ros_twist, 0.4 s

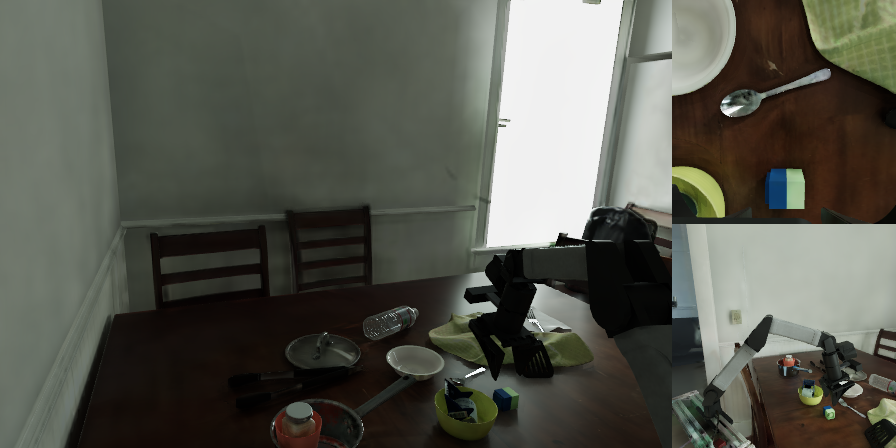R 344 -320 78, 22 -14 -96, -53 -85 0, 60. Camera 119 568 572, 60 -77 -22, -78 -62 3

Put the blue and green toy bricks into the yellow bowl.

twist: {linear: {x: 0.004, y: -0.005, z: -0.072}, angular: {x: 0.01, y: 0.00, z: 0.00}}
gripper: {position: 0.061}
